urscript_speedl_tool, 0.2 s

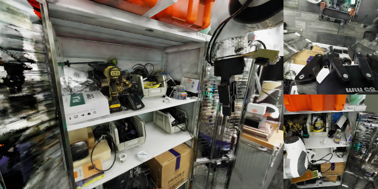R 286 129 348, 12 99 -9, -75 3 -66, 42. Camera 529, 0 22 98, 100 -1 0

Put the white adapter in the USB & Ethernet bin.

speedl(in_tool([-0.128, -0.077, -0.012, -0.01, -0.42, 0.08]), a=5)
rq_move(134)
